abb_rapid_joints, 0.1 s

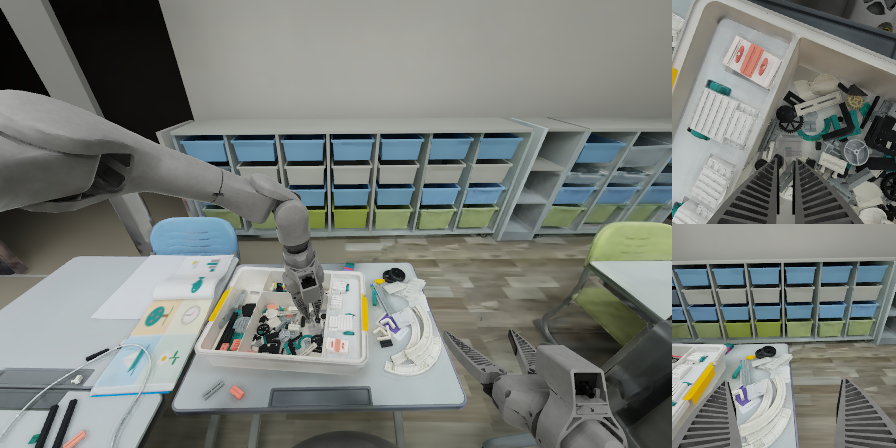R joints -129 2 8 -163 5 -17 6, 334 -254 213, 92 1 -38, 2 -100 0, 119. L joints -54 31 131 -91 -4 -16 -51, 492 101 74, 0 -8 -100, -35 93 -8, 15. Base. Camera 45 26 666, 84 1 -55, 1 -100 0
T_ROB_R: MoveAbsJ [-128.9,2.4,8.1,-163.2,5.3,-16.7,5.8], vmax, fine, tool0;
T_ROB_R: g_MoveTo 119.2;
T_ROB_L: MoveAbsJ [-53.5,31.2,131.3,-90.7,-4.5,-16.3,-50.9], vmax, fine, tool0;
T_ROB_L: g_MoveTo 15.1;
Set_base [0.0,0.0,0.0];

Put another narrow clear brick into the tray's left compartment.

T_ROB_L: MoveAbsJ [-52.4,30.8,131.7,-90.9,-3.8,-15.3,-50.0], vmax, fine, tool0;
T_ROB_L: g_MoveTo 14.4;
